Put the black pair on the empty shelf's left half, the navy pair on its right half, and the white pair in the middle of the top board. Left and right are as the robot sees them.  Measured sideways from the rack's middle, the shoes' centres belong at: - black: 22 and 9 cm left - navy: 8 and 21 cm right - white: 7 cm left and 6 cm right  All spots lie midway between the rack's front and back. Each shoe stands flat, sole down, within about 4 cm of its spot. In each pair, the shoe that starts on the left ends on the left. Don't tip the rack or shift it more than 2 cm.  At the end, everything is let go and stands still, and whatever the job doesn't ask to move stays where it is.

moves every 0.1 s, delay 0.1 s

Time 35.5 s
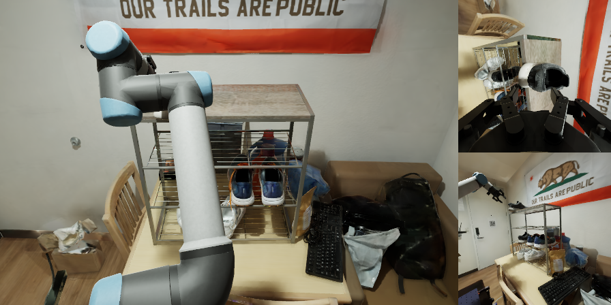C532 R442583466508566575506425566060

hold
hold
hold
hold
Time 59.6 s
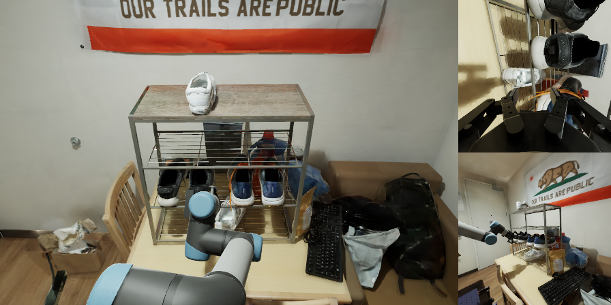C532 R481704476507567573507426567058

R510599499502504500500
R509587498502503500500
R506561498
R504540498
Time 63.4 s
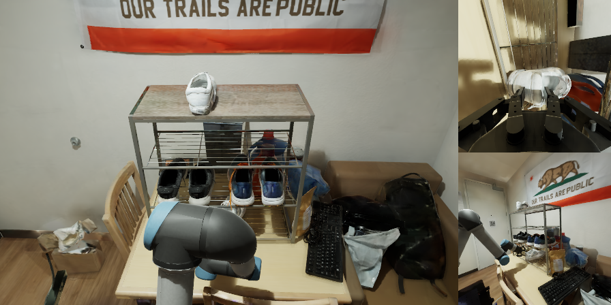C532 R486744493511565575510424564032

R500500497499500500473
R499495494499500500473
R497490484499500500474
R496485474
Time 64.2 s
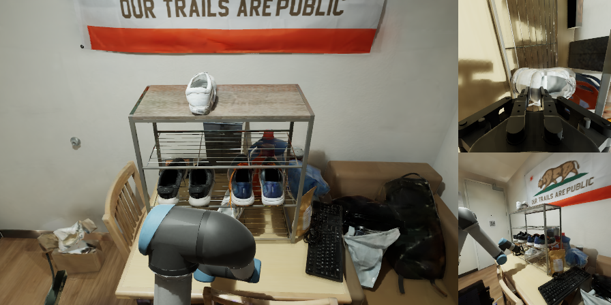C532 R485741488511566574510425565018

R500498496
R501498498
R501499499
R501499499
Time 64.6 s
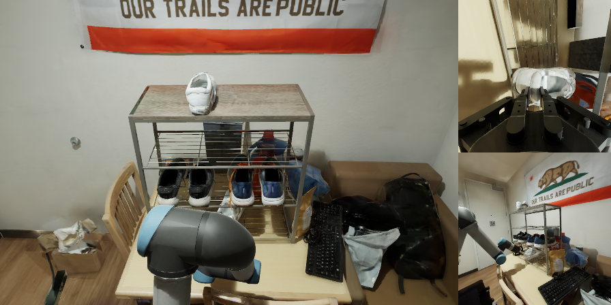C532 R485740487511566574510425565018

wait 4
R498495489499503500490
R497491478497506501490
R494487456494511502490
R492486437492515503490
R490483422490518504490
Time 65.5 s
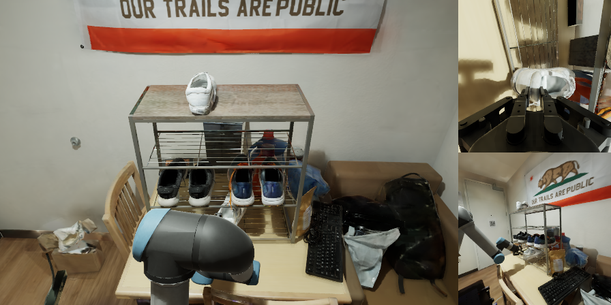C532 R485738482514567572513426566017

R489482412490519504490
R489474410491520504490
R488466410492520503490
R489458413494520503490
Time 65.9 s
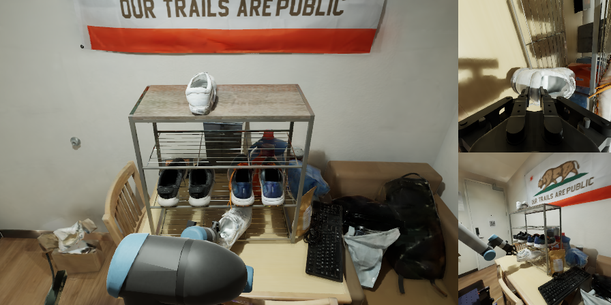C532 R483733462522573564526432569017

R489452415495520502490
R489445419496520502490
R489440421496520503490
R489431431498517502490
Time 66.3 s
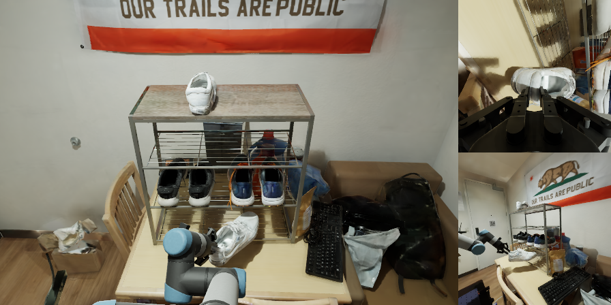C532 R480722442530577556539436566017

R490423440499514500490
R491415452501511499490
R492409461502508498490
R494405470502505497490
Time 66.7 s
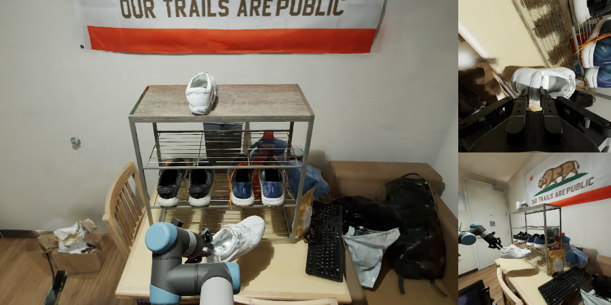C532 R478704427536578551548437562017

R496402477502503497490
R498400483502501497490
R500400487502500497490
R501400490502499498490
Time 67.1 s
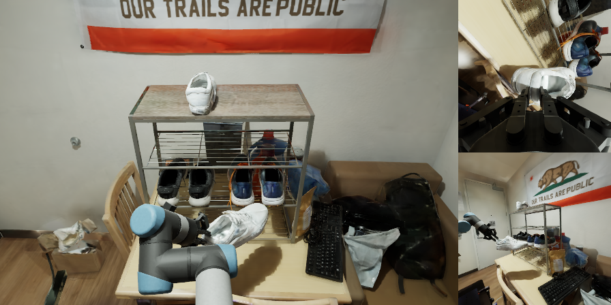C532 R477682421540576551548435559017

R502400492502499498490
R503400493502498498490
R503400494502498498490
R504400495502498498490
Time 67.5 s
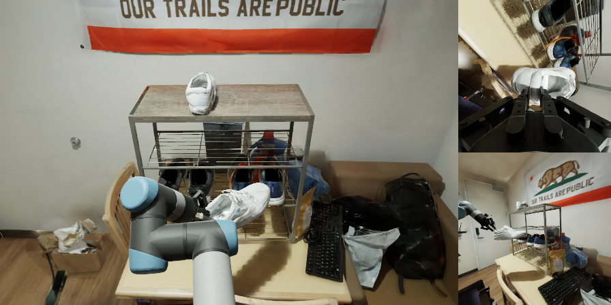C532 R477658419540575553547433558017

R505400496502498498490
R507401497502498498490
R508401498502497498490
R510401500503497498490
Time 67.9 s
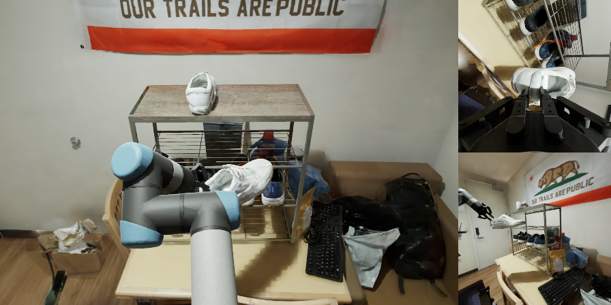C532 R478634418540573555544432558017

R511401501504496497490
R514405508505494497490
R516408514505492498490
R519420528503487498490
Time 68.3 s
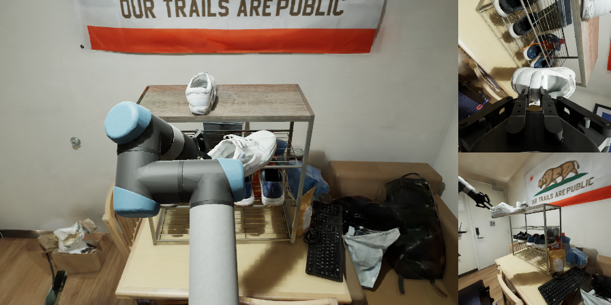C532 R481610419540570559541429557017

R522430541500483499490
R525446558498477499490
R527458572495473500490
R529469582495470501490
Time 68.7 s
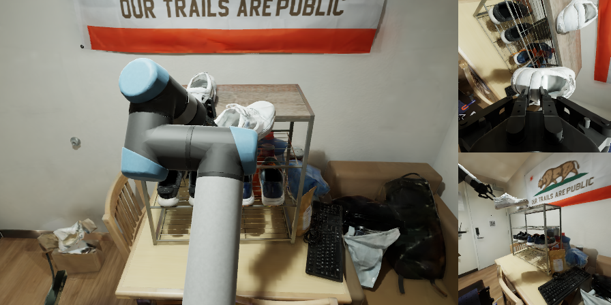C532 R485593427532569565533428561017

R530476588495469501490
R530481592495469501490
R530485593496469501490
R529488594497470500490
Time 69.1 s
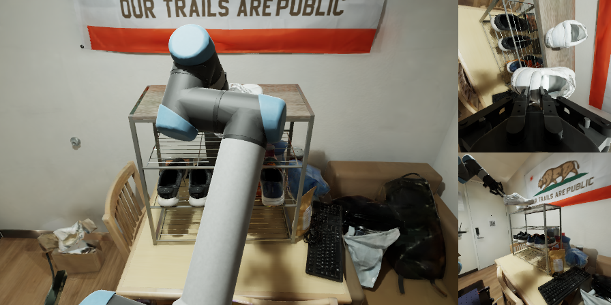C532 R492586447515572568516431570017

R529491594498471500490
R524498595498476500490
R520505595499481500490
R513513582499488500490
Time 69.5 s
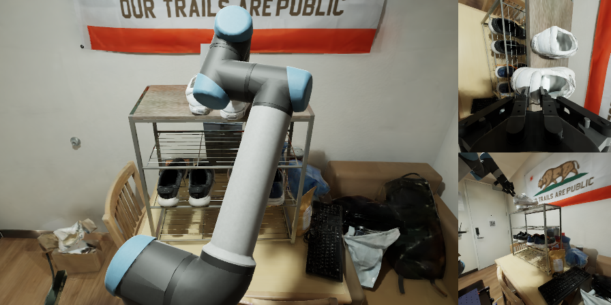C532 R498583469499574568499432574017

R507519570499493501490
R503522551499497501490
R500523537
R499518523
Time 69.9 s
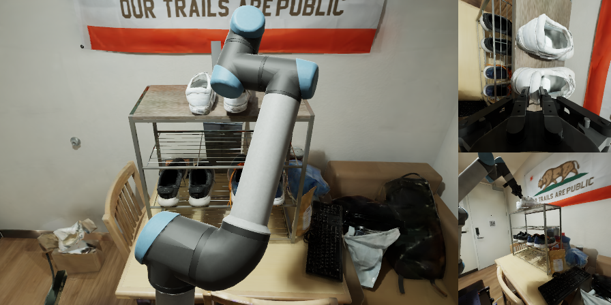C532 R500586486493574567493433574017

R499513514
R499510509500500500536
R500507506499500500536
R499505504499500500536
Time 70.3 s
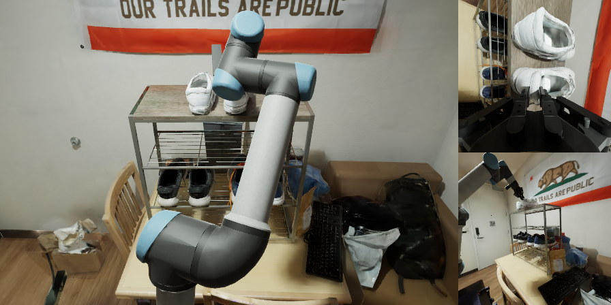C532 R500589490493574567493433574017

R499503502499500500536
R499503502500500500533
R500503502500500500518
R500502501
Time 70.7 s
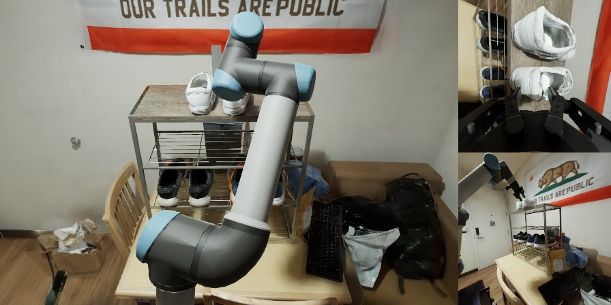C532 R500590491493574567493433574051

hold
hold
hold
hold
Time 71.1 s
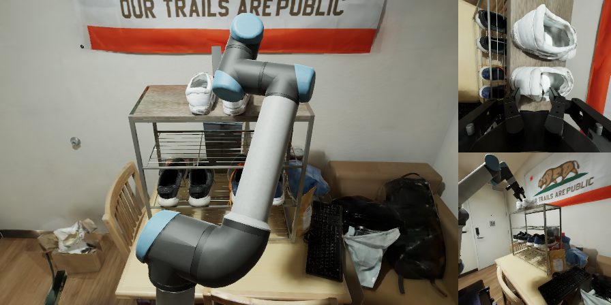C532 R500590491493574567493433574053

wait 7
R502494490
R503487480
R504476460
R506467443
R507473426
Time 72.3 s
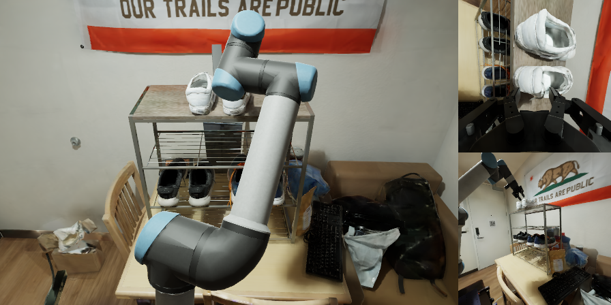C532 R501588487493574567493433574053

R507482415
R507492419
R506500426
R504503447
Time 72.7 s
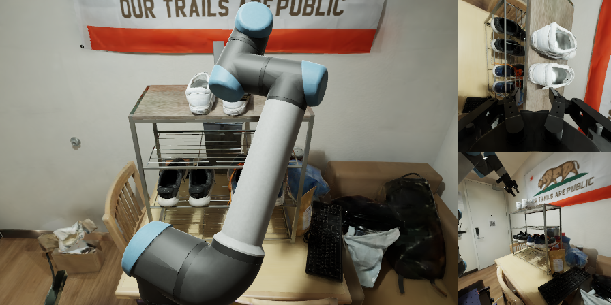C532 R503582468493574567493433574053

R502503466
R501503482
R500502491
R500502497
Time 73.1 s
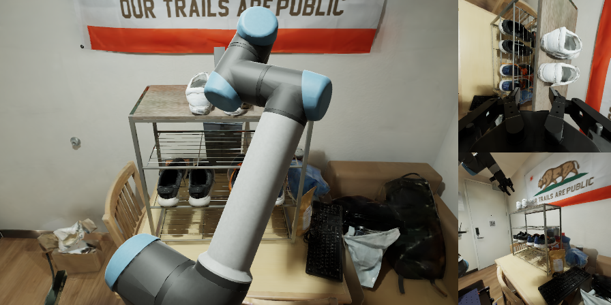C532 R504583458493574567493433574053

hold
hold
hold
hold
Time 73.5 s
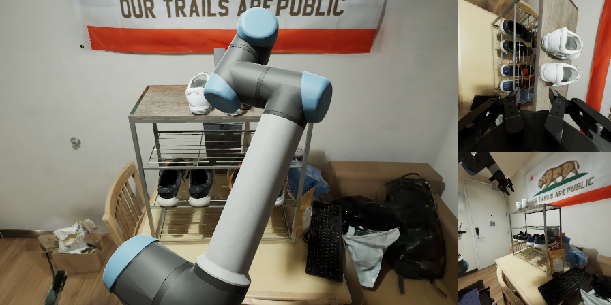C532 R504583457493574567493433574053

hold
hold
hold
hold
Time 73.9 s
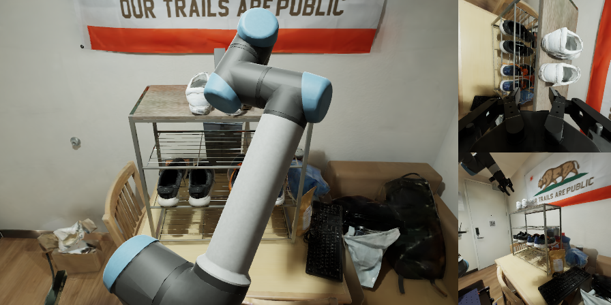C532 R504583457493574567493433574053

hold
hold
hold
hold
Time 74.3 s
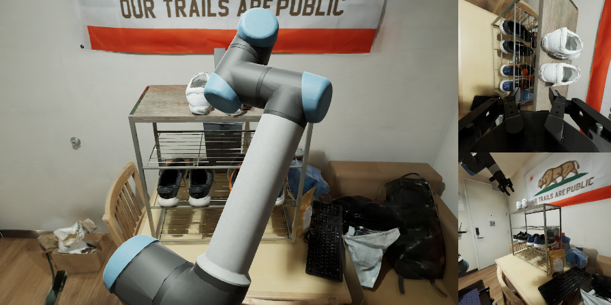C532 R504583457493574567493433574053

hold
hold
hold
hold
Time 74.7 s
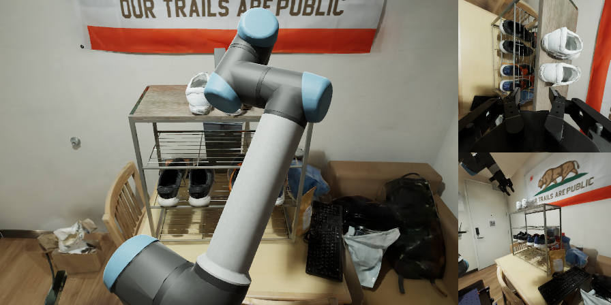C532 R504583457493574567493433574053

done
